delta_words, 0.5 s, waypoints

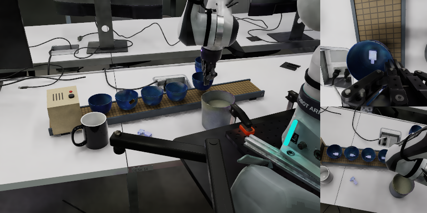R 176 563 1056, -4 99 16, 19 17 -97, 4. Camera 667, 0 54 84, 100 0 0

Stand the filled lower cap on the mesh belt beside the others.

R left 4 down 13 near 13 ccw 5 close 4
